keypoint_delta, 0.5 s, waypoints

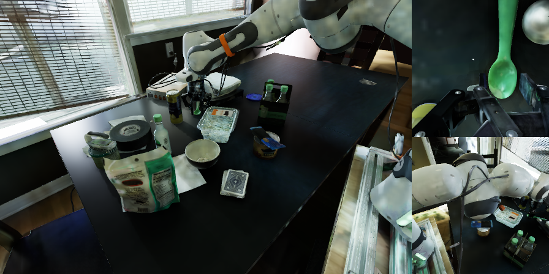R -57 467 841, -1 100 -3, 100 1 -1, 45. Camera 480, -2 59 81, 100 4 0

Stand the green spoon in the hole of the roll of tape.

R498501503499502506508499506
